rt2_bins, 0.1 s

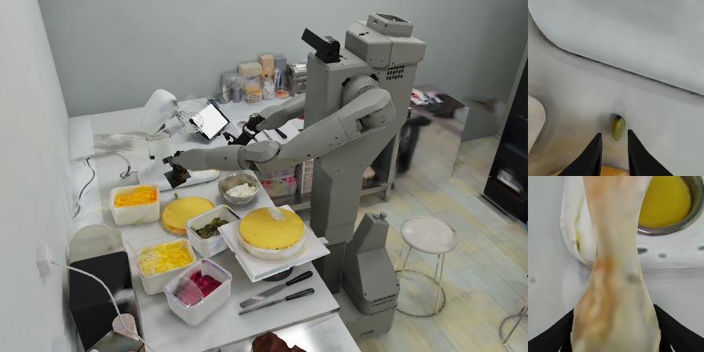R 375 -425 80, 67 -2 -74, -2 -100 0, 54. L 678 -288 75, 15 -45 -88, -95 -32 0, 20. Camera 900 1491 1321, -29 -77 -56, -94 35 0

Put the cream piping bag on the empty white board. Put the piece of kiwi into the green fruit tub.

0 120 121 128 128 127 120 106 128 128 128 128 128 128 198
